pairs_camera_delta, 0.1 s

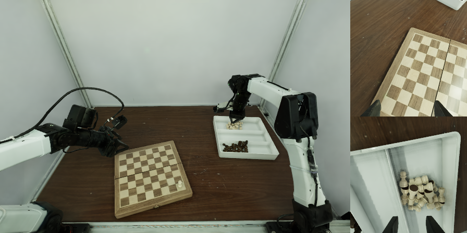R 301 14 860, 1 64 77, 22 -75 62, 34. L -209 106 657, 60 24 76, 61 48 -63, 60. Camera 656, -1 -78 -63

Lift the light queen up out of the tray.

R: position x=+15 y=-14 z=+16 rotation rx=+0.0 ry=-7.2 rz=-6.7 grip=+1 | L: position x=+0 y=+0 z=+0 rotation rx=+0.0 ry=+0.1 rz=+0.0 grip=-1
